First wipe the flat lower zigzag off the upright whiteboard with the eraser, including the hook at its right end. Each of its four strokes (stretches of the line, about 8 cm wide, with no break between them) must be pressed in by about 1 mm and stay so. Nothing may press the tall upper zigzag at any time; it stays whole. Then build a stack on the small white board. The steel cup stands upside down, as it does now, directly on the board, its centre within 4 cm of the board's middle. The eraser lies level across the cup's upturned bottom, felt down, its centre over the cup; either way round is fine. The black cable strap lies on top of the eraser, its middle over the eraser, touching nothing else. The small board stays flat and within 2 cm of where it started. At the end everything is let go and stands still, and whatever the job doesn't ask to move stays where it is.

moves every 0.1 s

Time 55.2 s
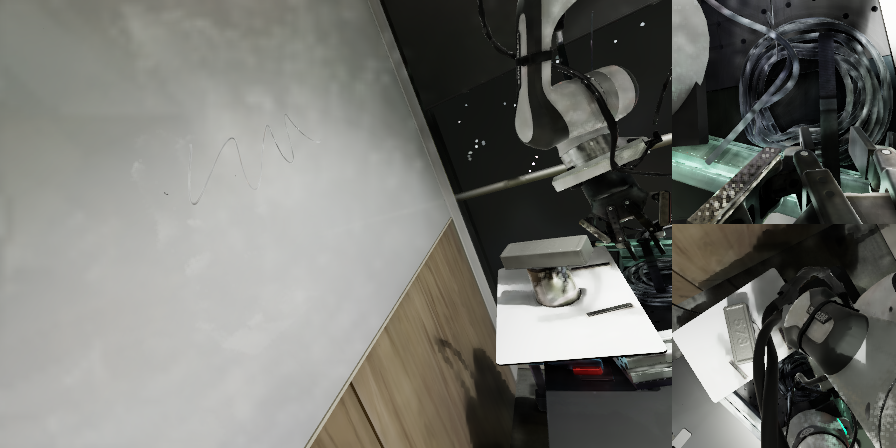C510 R608598387491589456422522559033e623433367

R500501497
R500501497
R500500498
hold
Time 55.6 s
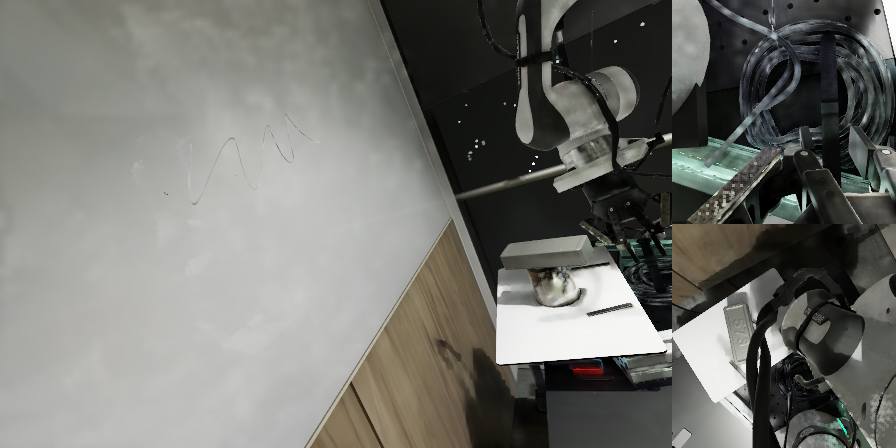C510 R608598386491589456421521558033e623433367

hold
hold
hold
R501500500500501500468
R501500500500501500468
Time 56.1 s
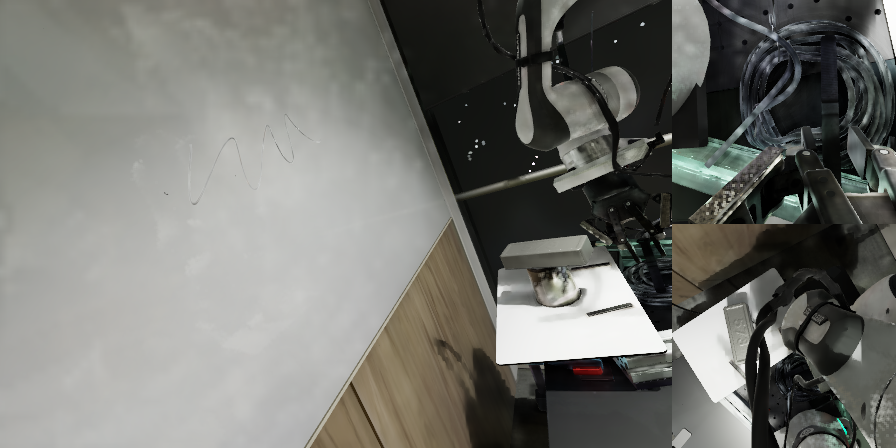C510 R608598386491589456422521558025e623433367

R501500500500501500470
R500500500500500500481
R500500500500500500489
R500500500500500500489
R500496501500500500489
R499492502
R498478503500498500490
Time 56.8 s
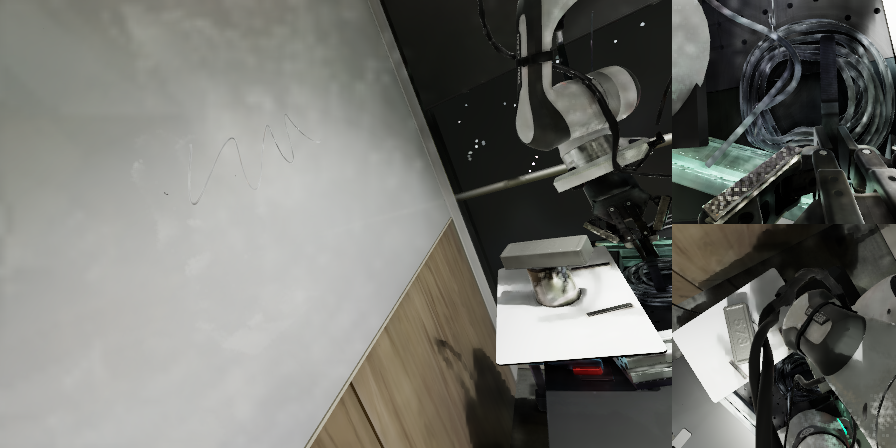C510 R608598387491589456422521558012e624433365

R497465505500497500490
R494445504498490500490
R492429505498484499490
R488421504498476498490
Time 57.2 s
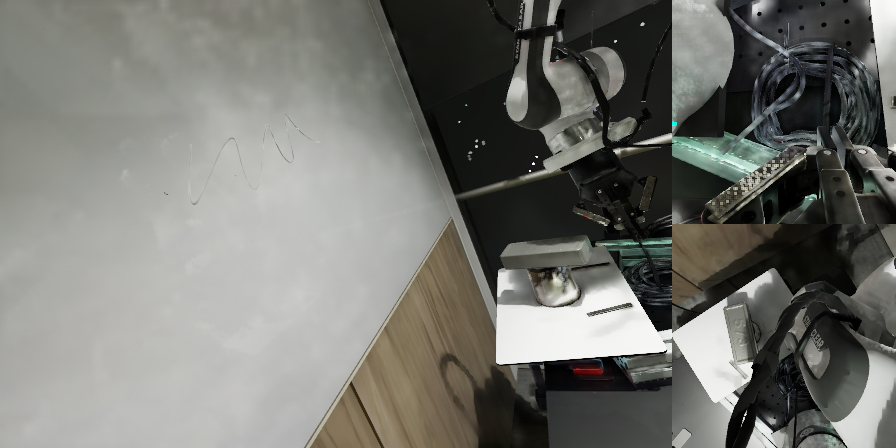C510 R606585387494587452414521547004e628431352

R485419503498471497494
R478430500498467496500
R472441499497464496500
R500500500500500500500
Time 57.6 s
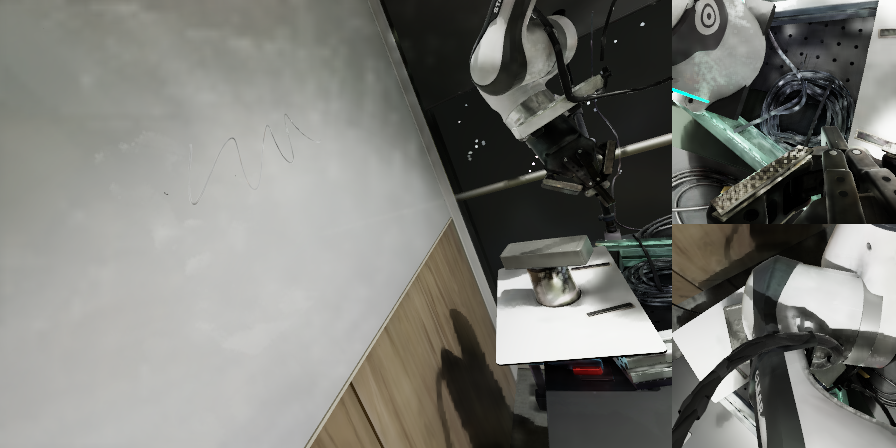C510 R598567387509587452405521521000e633431337

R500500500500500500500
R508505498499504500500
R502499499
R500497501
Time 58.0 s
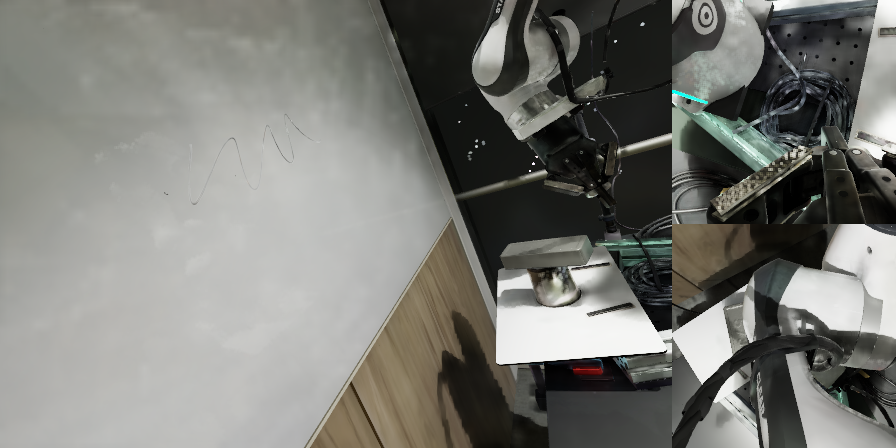C510 R599568387508587452405521523000e634431337

R500497501
R502501503500501500527
R504506504500503500527
R510518509501509501525
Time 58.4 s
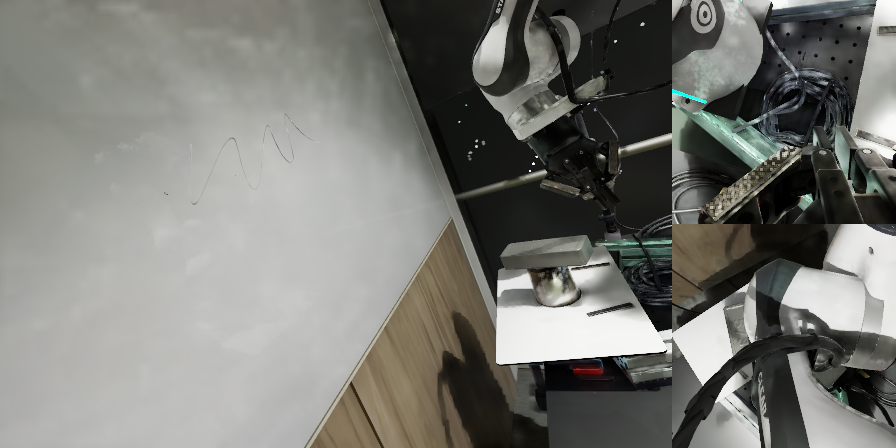C510 R599569387506588452405520524017e633431338

R517530513502515502515
R524542517502521503506
R527549518502524503500
R523544515501520503500
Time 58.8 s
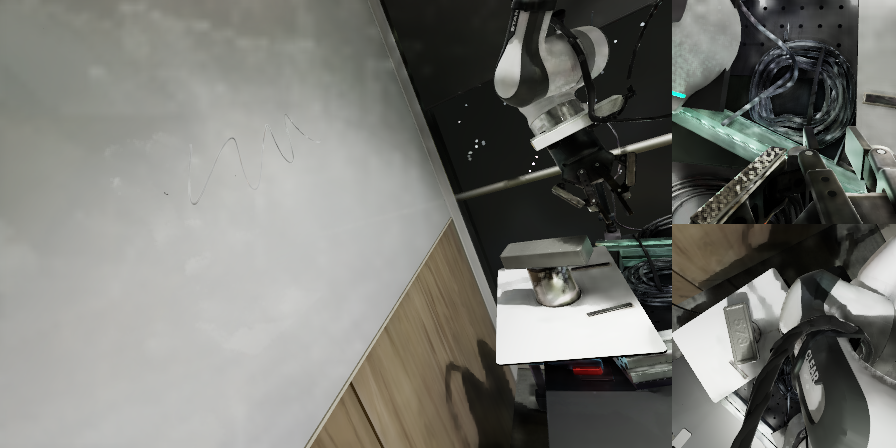C510 R605580392494590456411515543027e632431345

R519536511500516502500
R511522507499509501500
R506512505499505500500
R502505504
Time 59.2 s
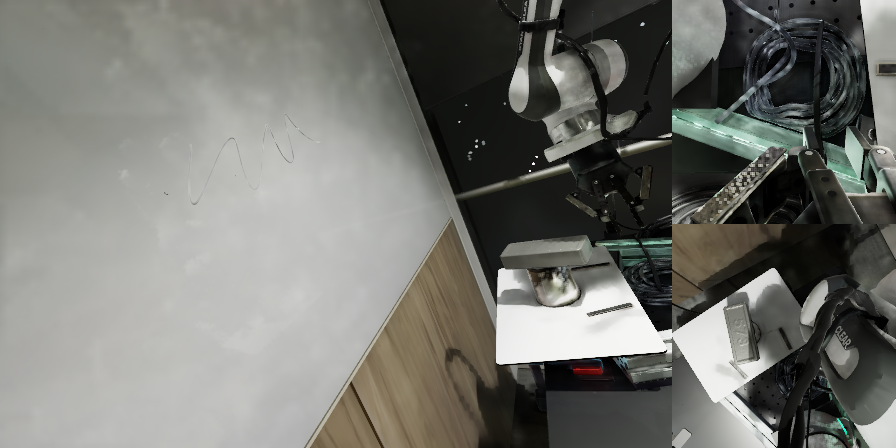C510 R609586394489590457416515552027e630431353

R501502504
R500501504
R500501504
R500501504
R500501503
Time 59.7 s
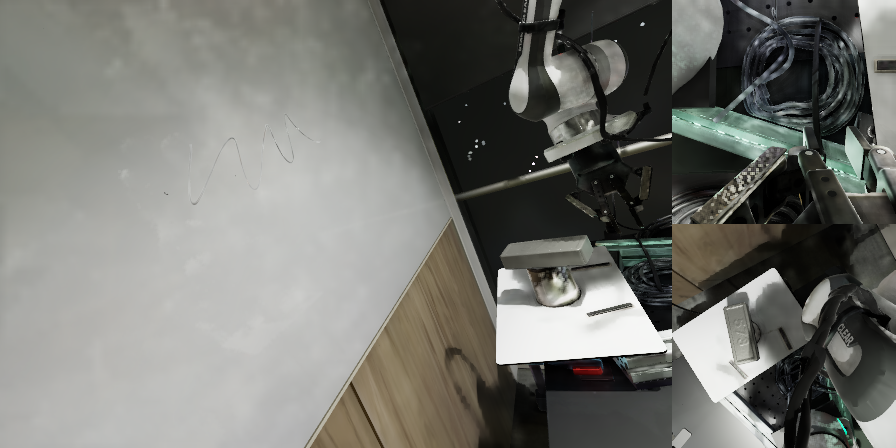C510 R609587394488590457417514553027e630431354

hold
hold
hold
hold
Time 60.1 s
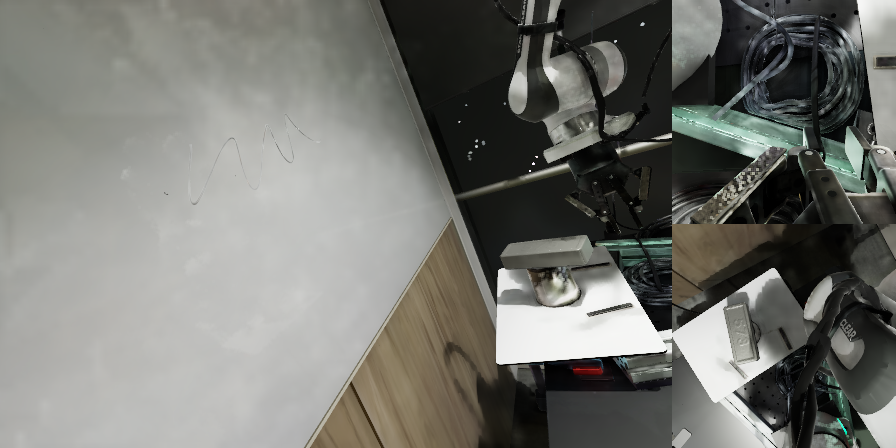C510 R609587395488590457417515553027e629431355

hold
hold
hold
hold
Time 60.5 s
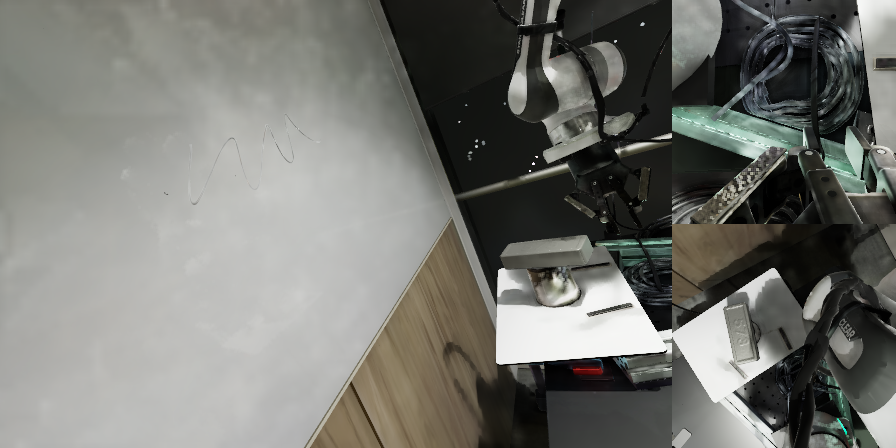C510 R609587395489589457416515553027e629431355

hold
R499501497500500500493
R499502495500500500493
R496507488500499501494
R495512482
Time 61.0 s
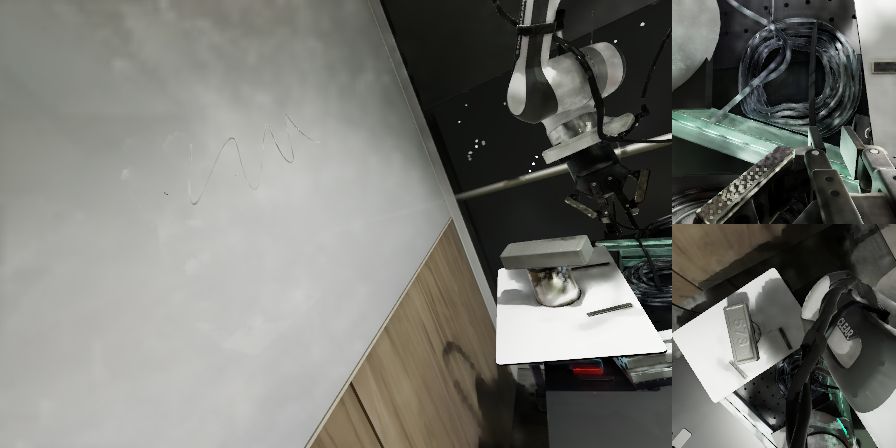C510 R608587394488589457416514553020e629431356

R494517477
R494520475
R496520479
R497518484
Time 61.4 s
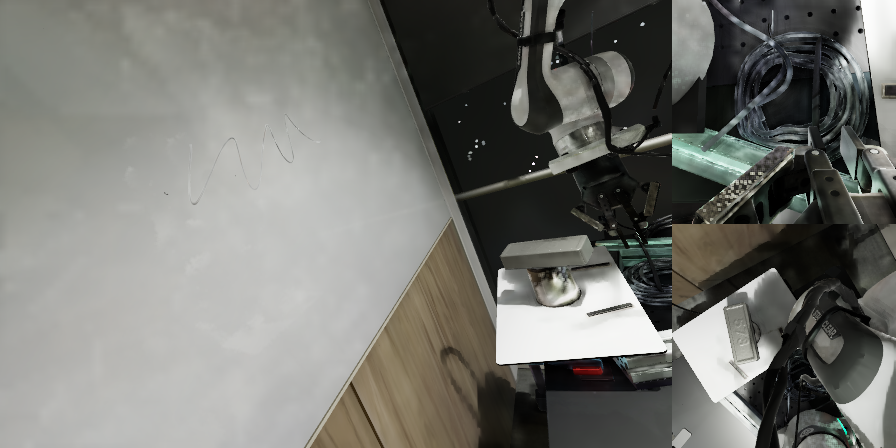C510 R605592388487589456416513553020e627431359

R497514490
R496510495
R496506498
R495504500
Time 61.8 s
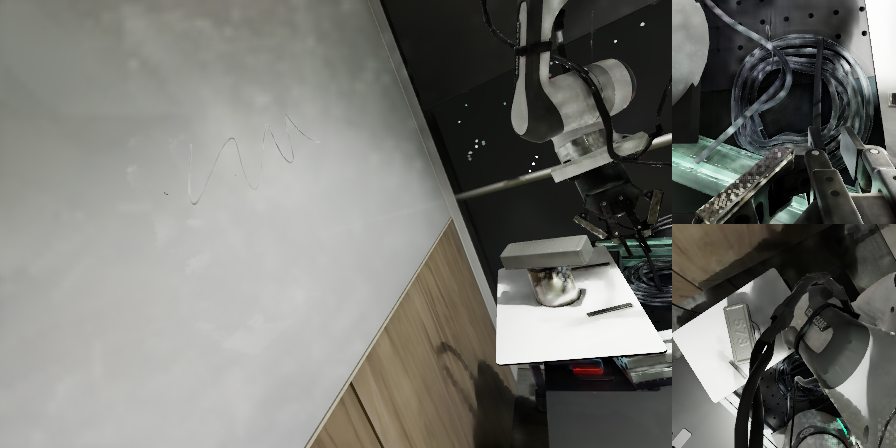C510 R605595387487589456416514553020e625432362

R495502501
R495502502
R497502501
R498502500
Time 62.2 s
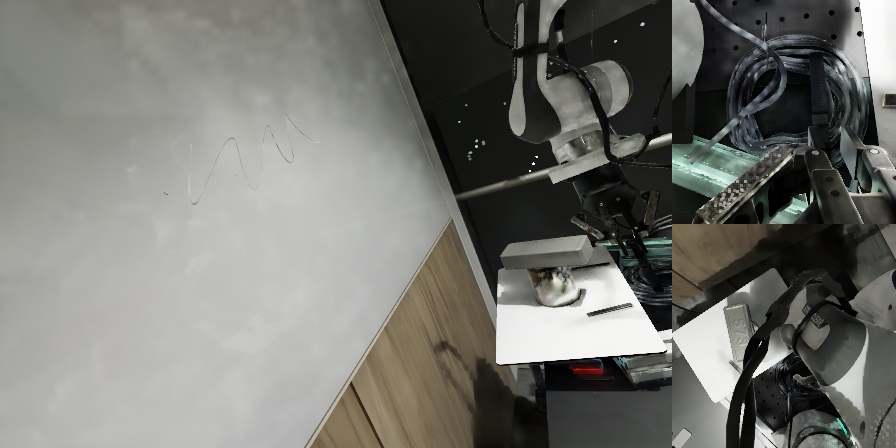C510 R604595388487589457416514553020e625432362

R498502500
R498502500
hold
hold
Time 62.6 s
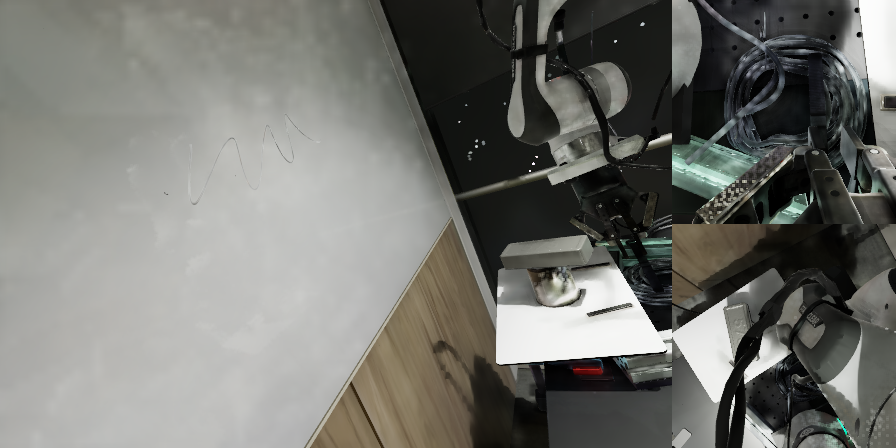C510 R603595387488589457416514552020e624432362

hold
hold
hold
hold
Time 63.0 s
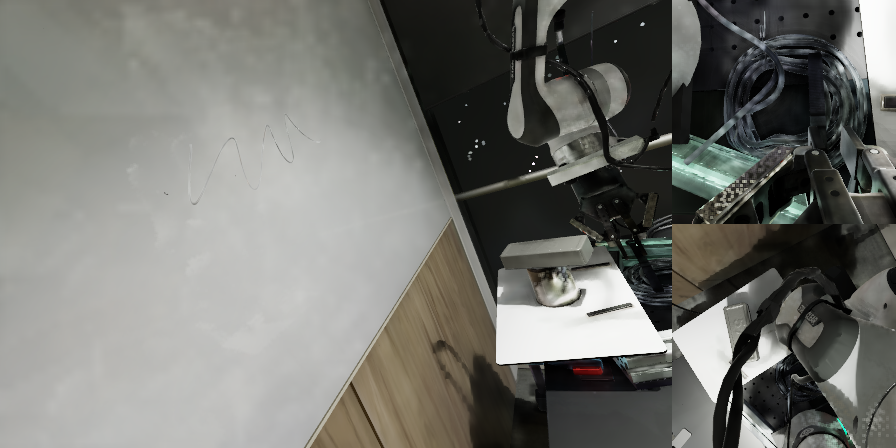C510 R603595387488589457415514552020e624432363

hold
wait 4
R502500499
R503500499501499501500
R505502499
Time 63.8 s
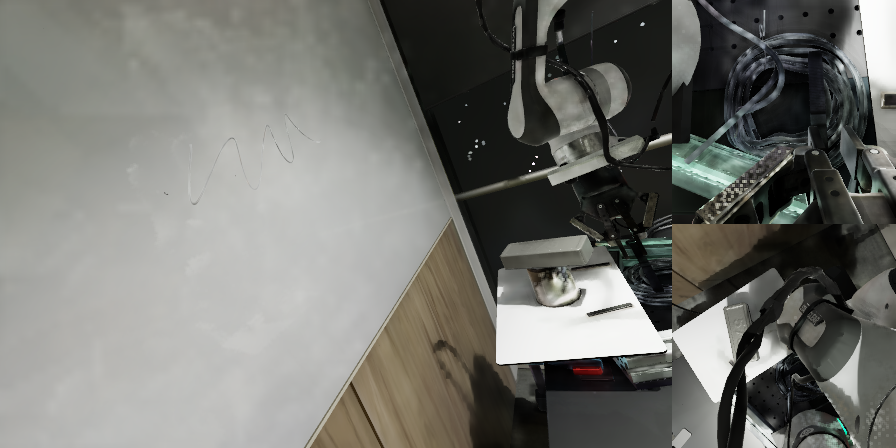C510 R603595388488589457416514552020e624432363

R507504499501497502500
R508507498501497502500
R508509497501497502500
R506509496500497501500
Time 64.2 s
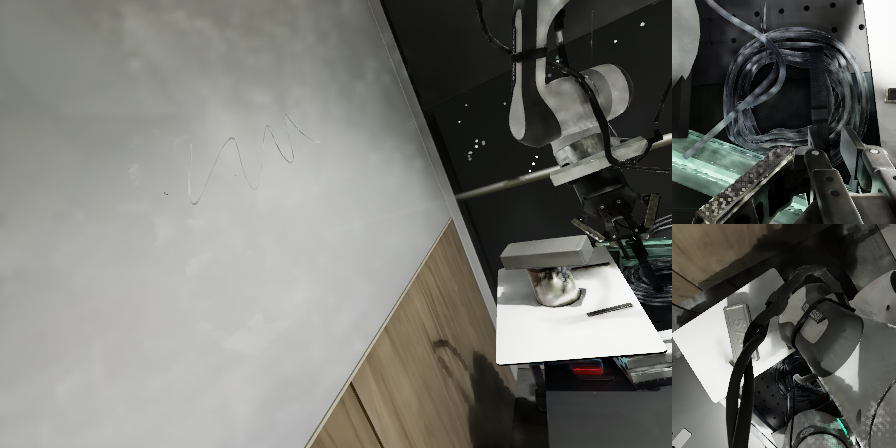C510 R604596388488590458415513552020e624433364

R506509496
R506509496
R506509496
R506509496
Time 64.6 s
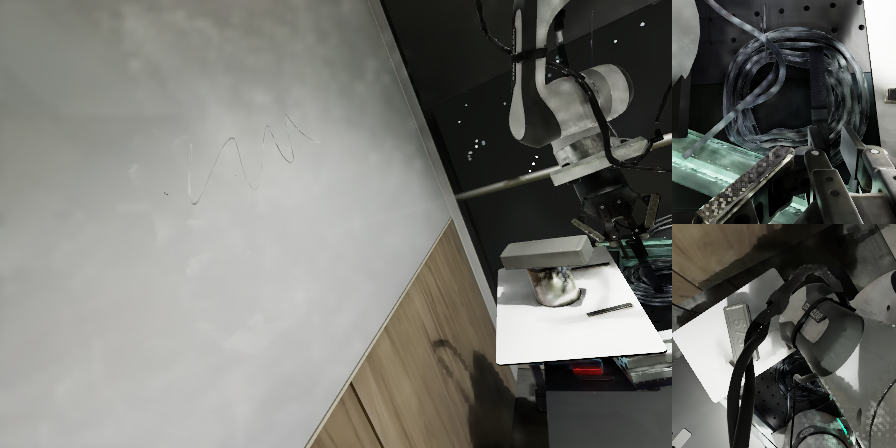C510 R604596388487590458415512552020e624433364

R506509496
R506509496
R506509496
R506509496
R506509496
R506509496
R506509496
R506509496
R506509496
R506509496
R506507496
R505506496
R504502497
R503498498
R502495498
R501493499
R502493499500498500511
R501493499500498500511
R502493498500499500509
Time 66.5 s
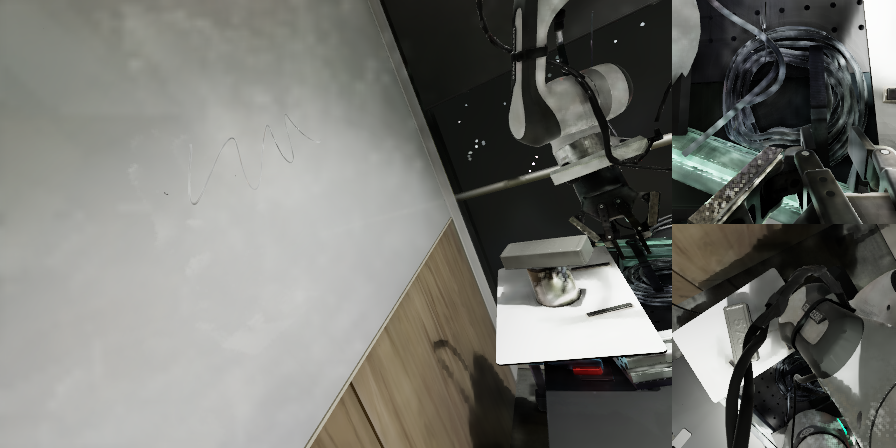C510 R604596389488590458415512551031e624432364

R502494497
R503495496
R505497495
R505499494
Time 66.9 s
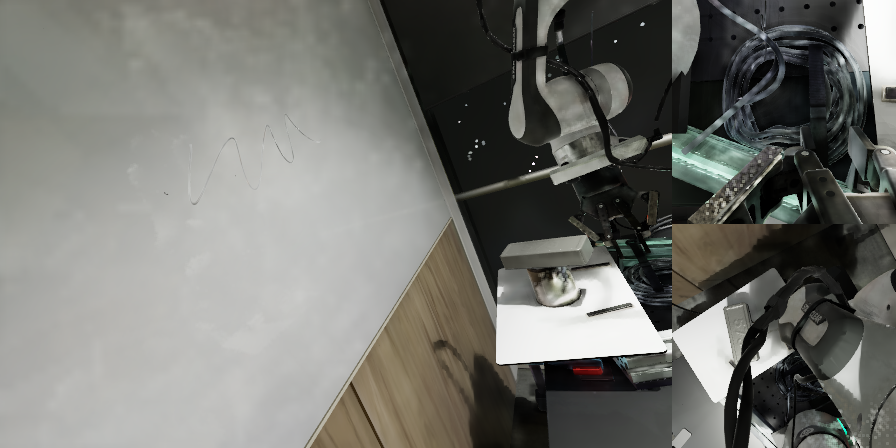C510 R604596389488590458415512551032e624432363

R506502494
R506505494
R506508494
R505509495
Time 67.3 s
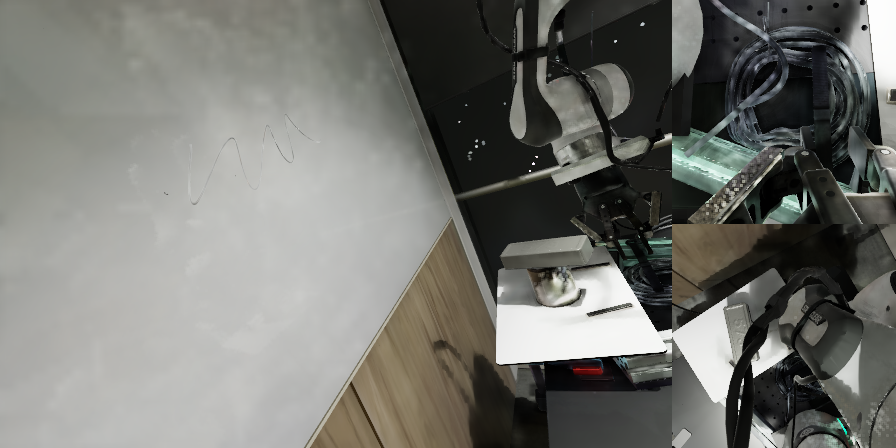C510 R604596388488590458415513551032e624433364

R505509496
R504508497
R503506498
R502505498
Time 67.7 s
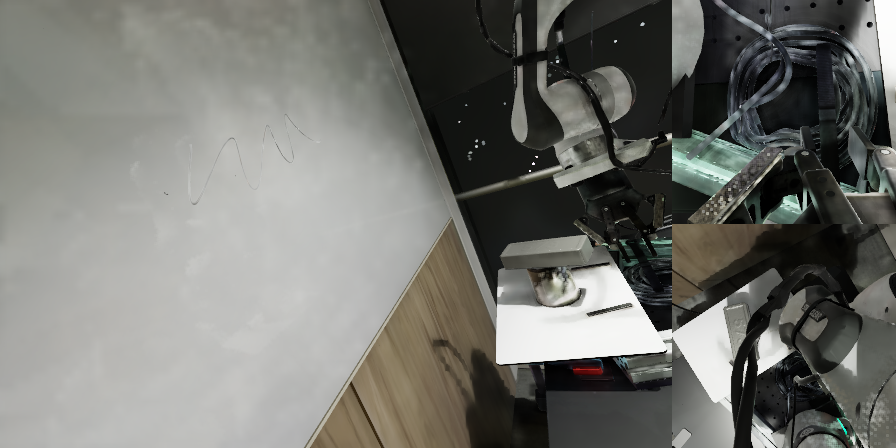C510 R605598387488590457415514551032e623433366

R502504499
R501503499
R501503499
R501502499
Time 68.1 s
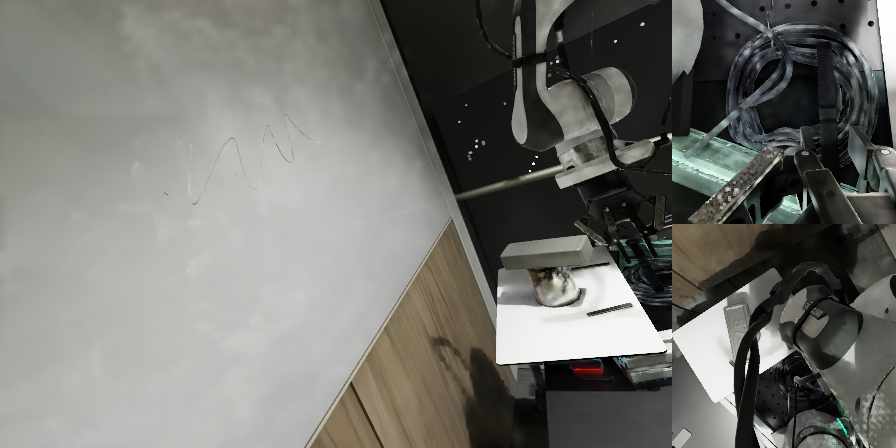C510 R605598388488590458415512550032e623433366

R501501499
hold
hold
hold
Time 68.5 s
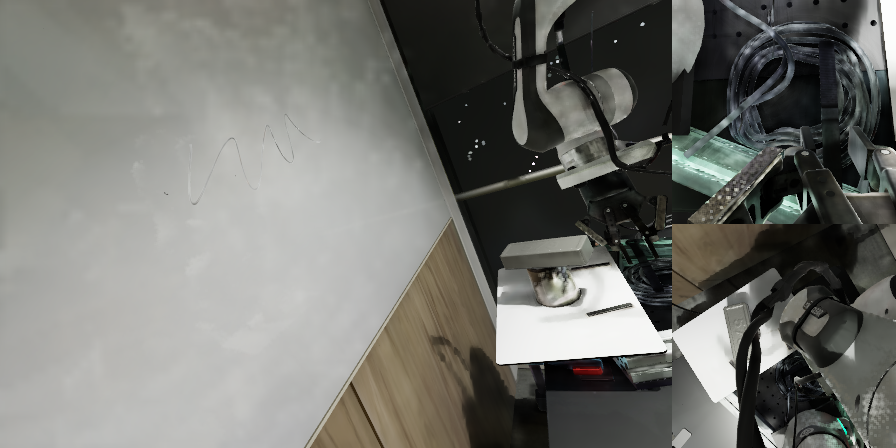C510 R605599387488590458414512550032e622433367

R500500499500500500469
R500501499500500500469
R500501500500500500472
R500500500500500500482
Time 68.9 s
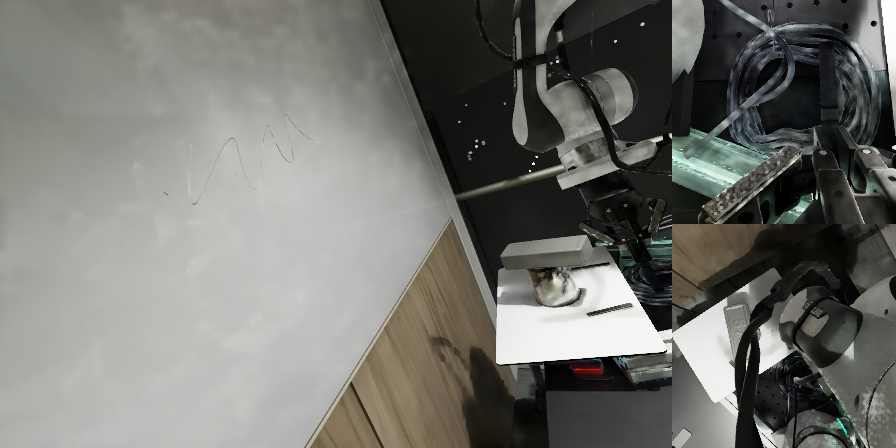C510 R605599387488590458414512550012e622433367

R500500500500500500489
R500500500500500500489
R500497500500500500489
R500493501
R500482502500499500490
R499471503500498500490
R497453503498494500490
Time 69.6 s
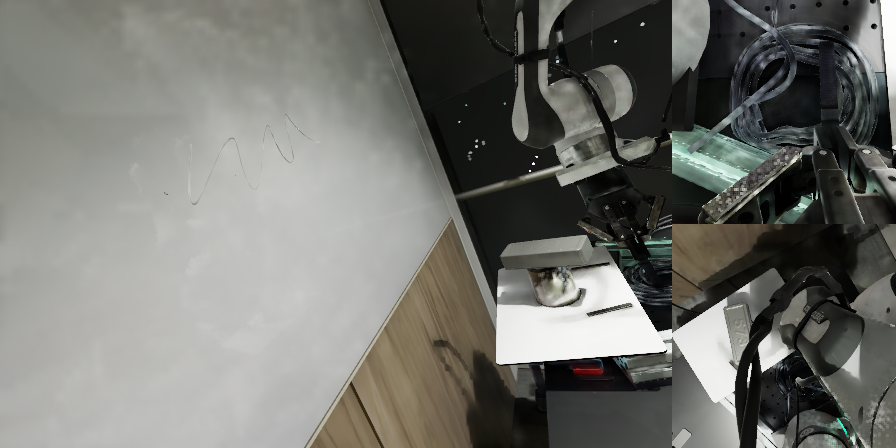C510 R605596387489589457413512547012e624433363

R495440503498490499490
R493427503498484499490
R493420503498480498490
R488425501498475496490
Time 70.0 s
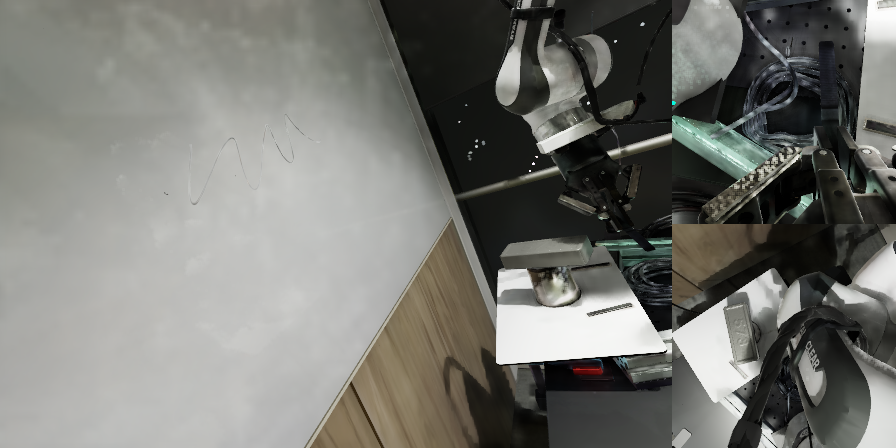C510 R601578388494587451405511530012e632431346

R483432500498471495490
R473449497497467494490
R466462497496464494490
R458477497495461493490
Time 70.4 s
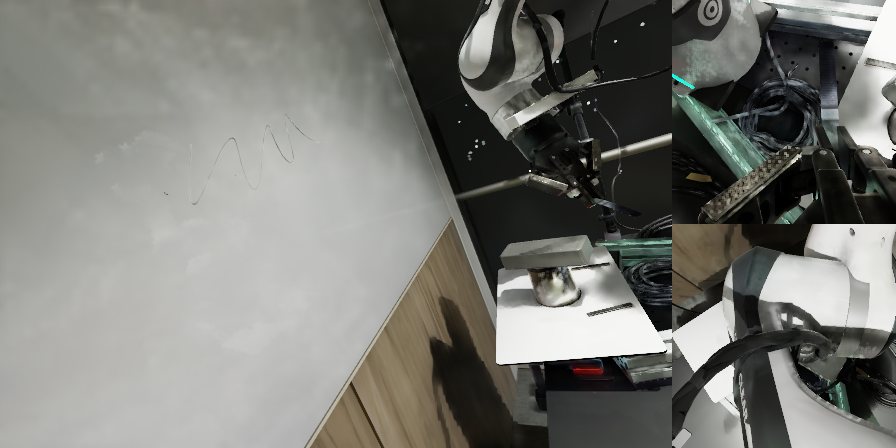C510 R591563385511586451401511498012e634431339

R453487498494459493490
R448494499493458492490
R445497500492457492490
R446500502492459492490
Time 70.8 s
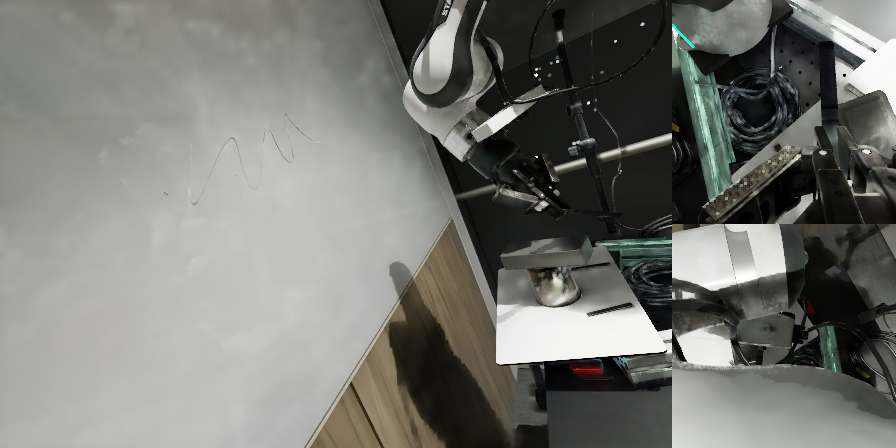C510 R575561382533584457411512456012e625431348

R447503503492462492490
R463510506494473493490
R477517508496483494490
R492516510498491495490
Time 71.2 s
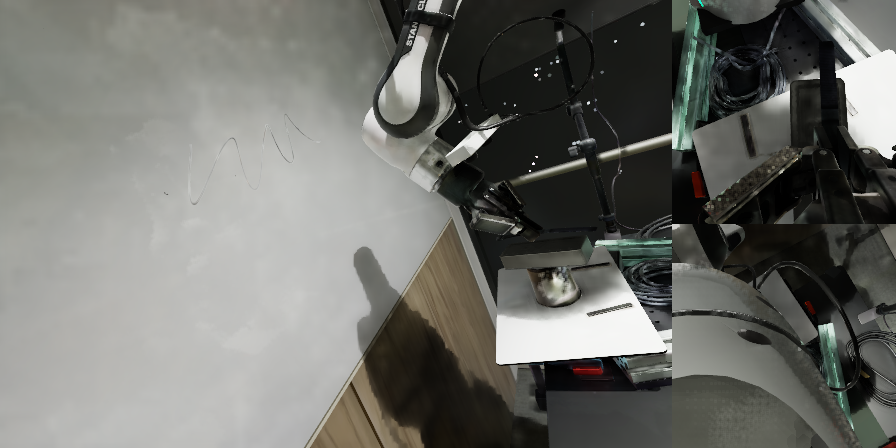C510 R563565380546580462426511434012e612433358

R499512511499496496490
R499505511501497497490
R499500511502498498490
R499498511503498498490
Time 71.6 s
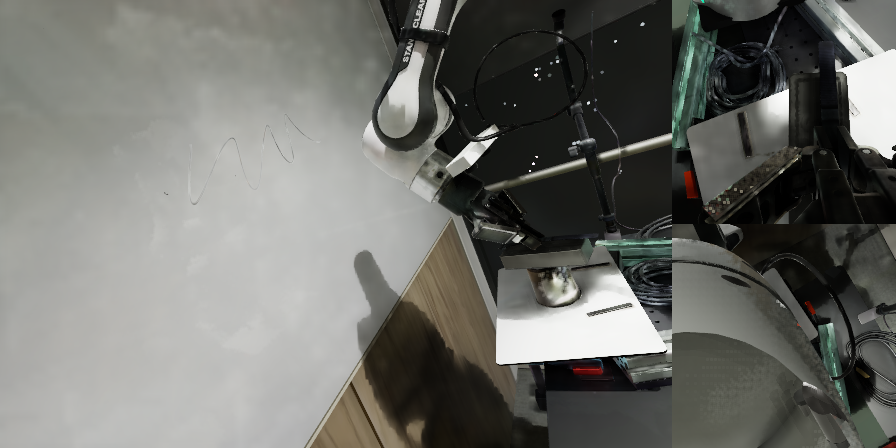C510 R563568380548579461427511432012e608435361

R500497511503498498490
R500497511503498498490
R500498510502498498490
R500498508
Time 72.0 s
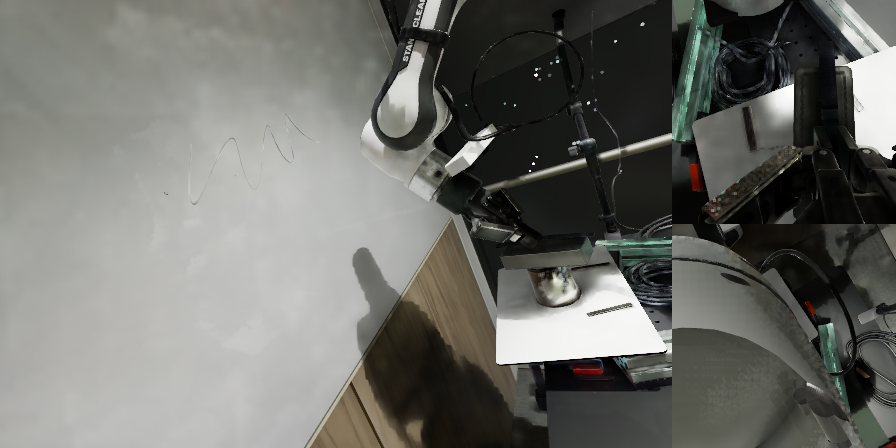C510 R563567382548579463428512431012e608435361

R501498505
R501499502
R501498499
R501498498
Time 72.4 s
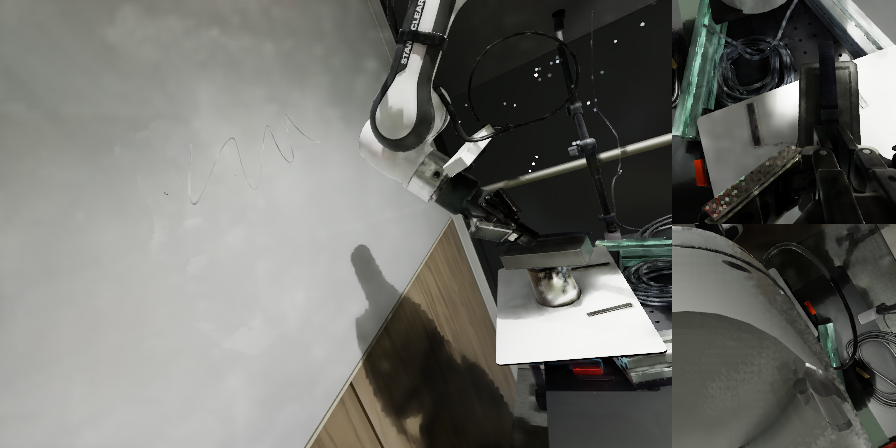C510 R563567383549579464429513431012e608435362

R501499498
hold
hold
hold
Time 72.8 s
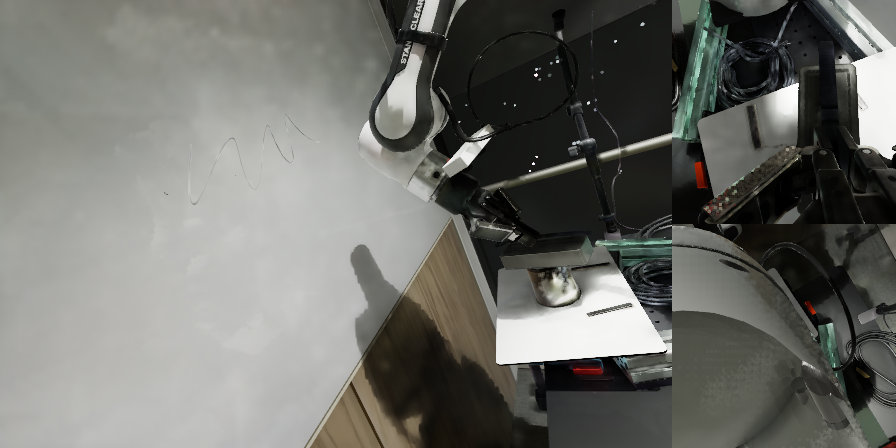C510 R563567383550579464429513431012e607435362

hold
R500500500501500500519
R500501500501500500519
R500501500500500500519
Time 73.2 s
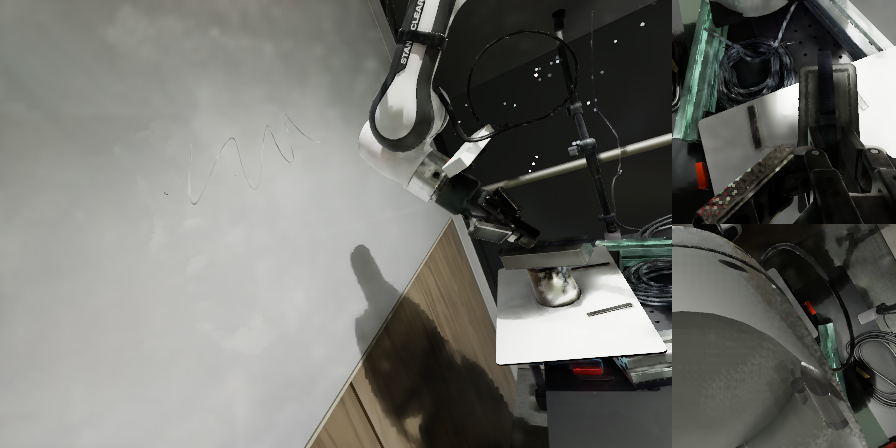C510 R563567383550579464429514431025e607435362

R500501500500500500510
R499496501500500500540
R499492501500500500540
R497477502500500500540
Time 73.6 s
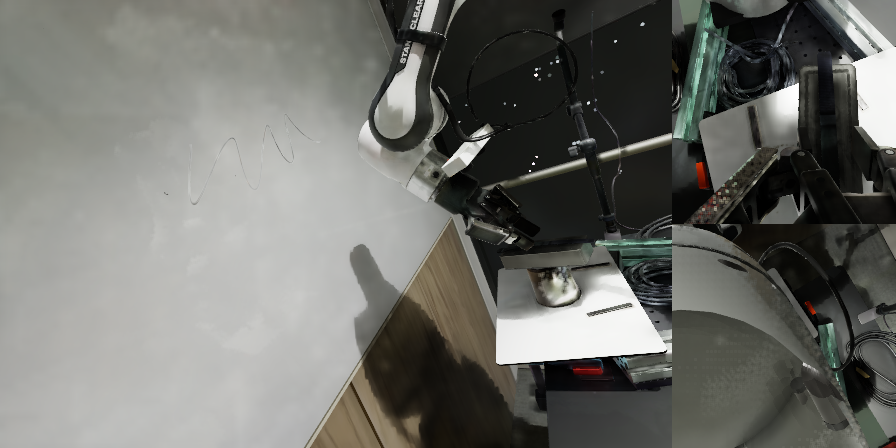C510 R563567383550579464429514431036e607435362

R495464503500500500540
R495448504501500501540
R495437503501500502535
R496442501501500502525
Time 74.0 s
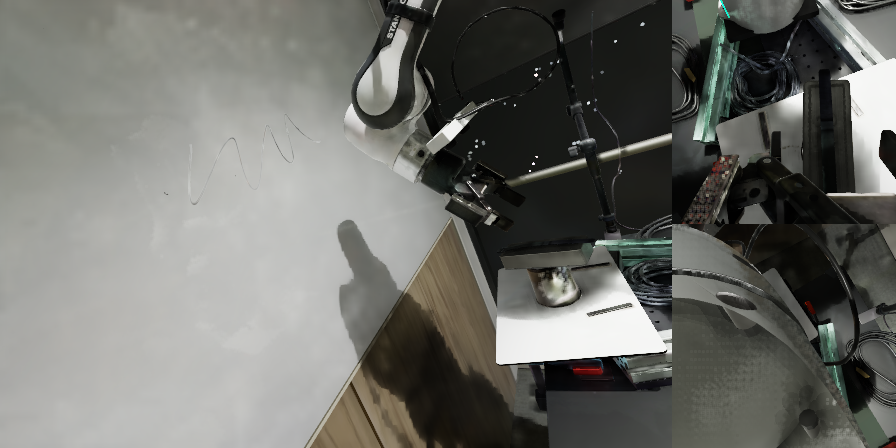C510 R561553385552578464429515431077e611434358

R497451500500501502516
R498470498499501502507
R499485497
R499495496
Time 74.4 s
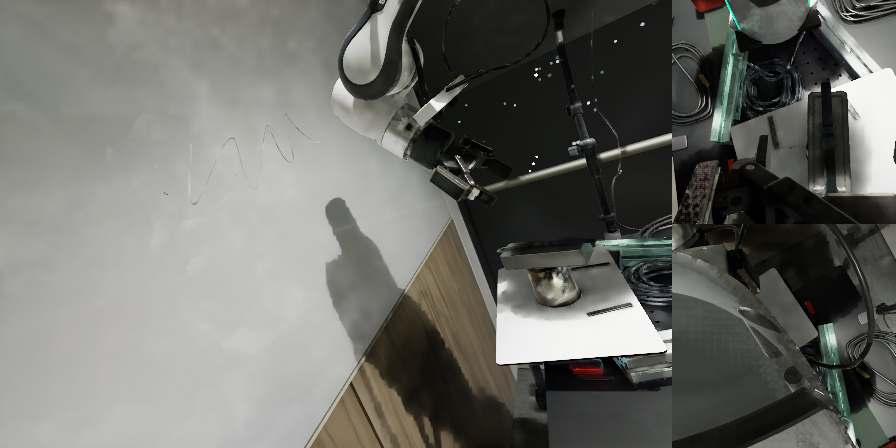C510 R561544386551579466429516431089e615432355

R499498496
R499499496
R499499496
R499499496
R499499497
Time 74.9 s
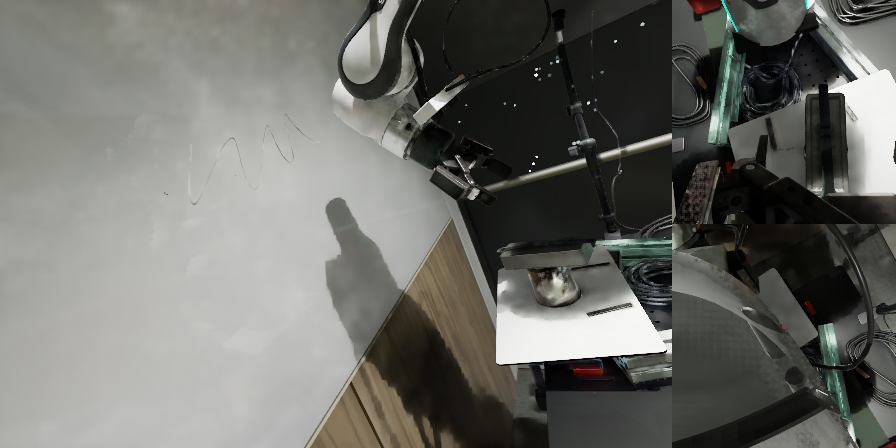C510 R561544385551578464428515432089e615432355

R500499498
hold
hold
hold
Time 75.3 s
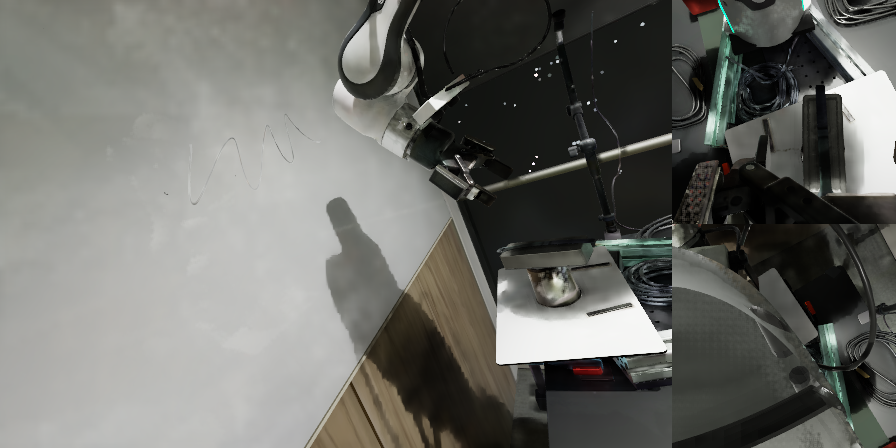C510 R561543385550578463428514432089e615432355

hold
hold
hold
hold
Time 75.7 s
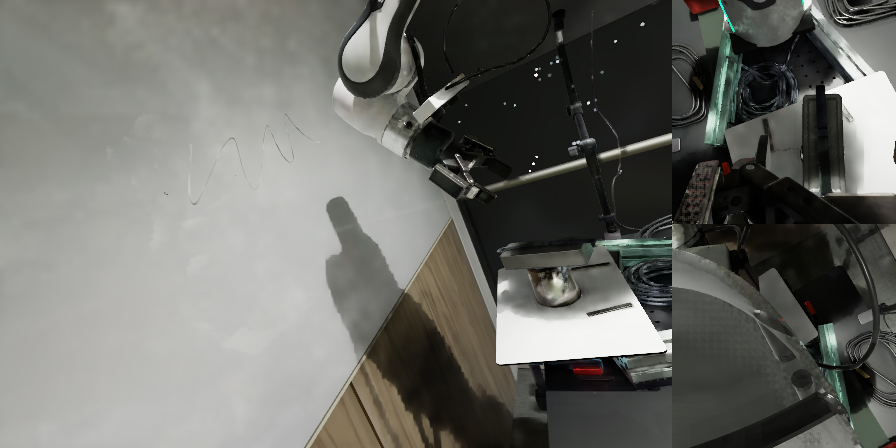C510 R561543385550579463428514432089e615432354

hold
hold
hold
hold
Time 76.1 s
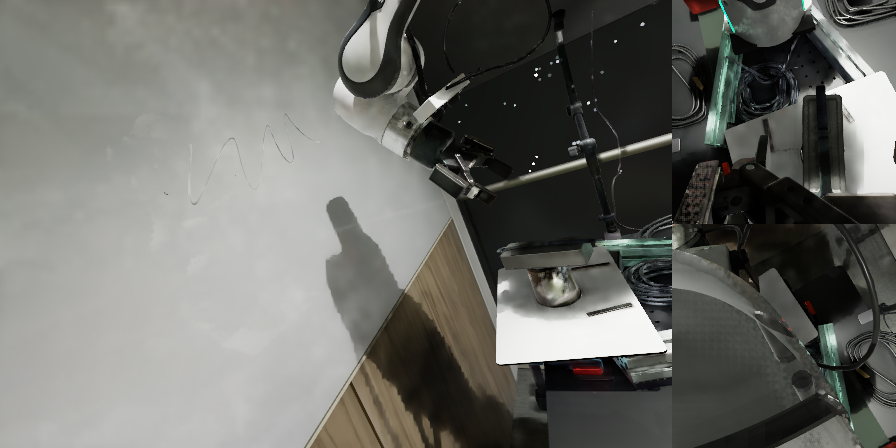C510 R561543385550578463428514432089e615432354

hold
hold
hold
hold
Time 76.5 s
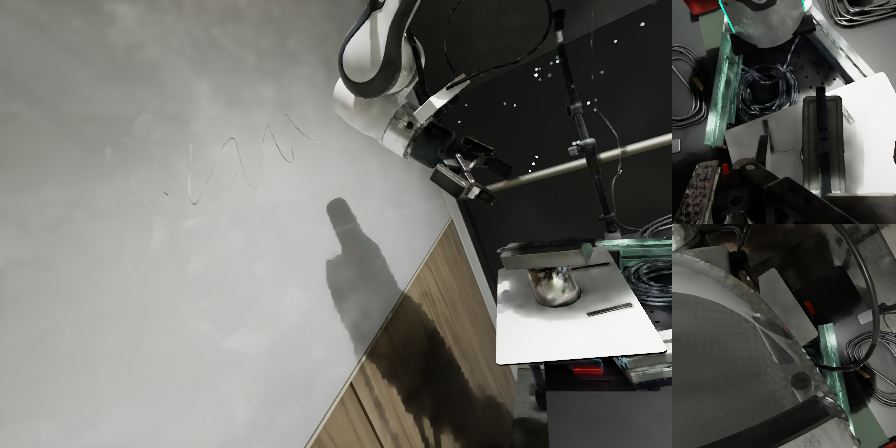C510 R561543384550578463428514432089e616432354

hold
hold
hold
hold
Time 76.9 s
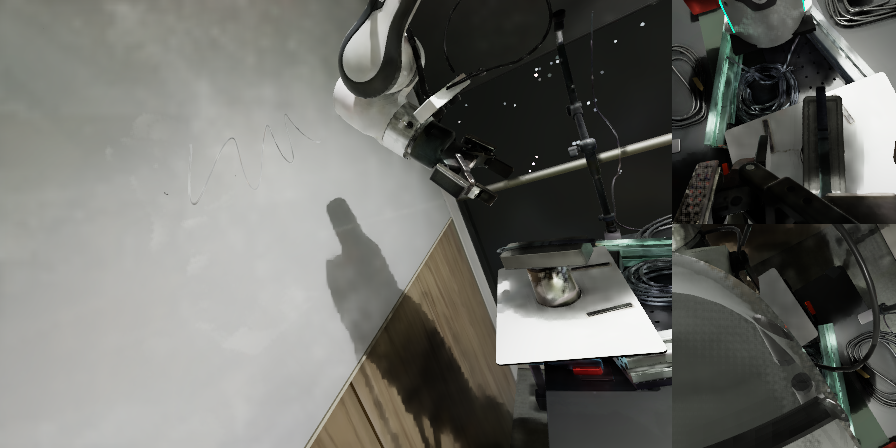C510 R561543384550578463428514432089e616432354

done
